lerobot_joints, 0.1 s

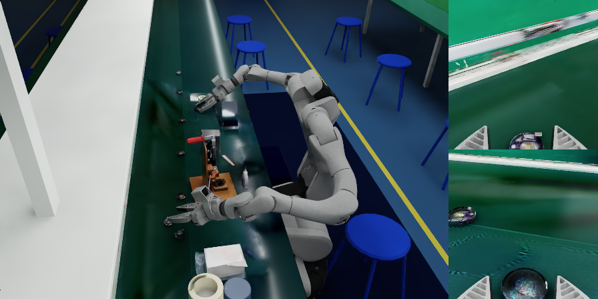R joints -117 -56 56 -83 43 -20 54, 437 -636 16, 83 23 -51, 27 -96 0, 55. L joints 92 67 -28 -114 -58 38 -27, 580 317 73, 74 -47 -48, -55 -84 -2, 55. Camera 513 1510 1184, -8 -82 -56, -99 10 0
{"right_j1.pos": -117.1, "right_j2.pos": -55.8, "right_j3.pos": 56.4, "right_j4.pos": -82.8, "right_j5.pos": 42.6, "right_j6.pos": -20.2, "right_j7.pos": 54.4, "right_grip.pos": 45, "left_j1.pos": 91.8, "left_j2.pos": 67.3, "left_j3.pos": -27.9, "left_j4.pos": -113.8, "left_j5.pos": -58.2, "left_j6.pos": 38.1, "left_j7.pos": -27.0, "left_grip.pos": 46}

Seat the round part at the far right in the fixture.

{"right_j1.pos": -115.9, "right_j2.pos": -56.0, "right_j3.pos": 55.4, "right_j4.pos": -82.3, "right_j5.pos": 43.0, "right_j6.pos": -19.5, "right_j7.pos": 53.8, "right_grip.pos": 46, "left_j1.pos": 91.8, "left_j2.pos": 67.3, "left_j3.pos": -27.9, "left_j4.pos": -113.8, "left_j5.pos": -58.2, "left_j6.pos": 38.1, "left_j7.pos": -27.0, "left_grip.pos": 47}
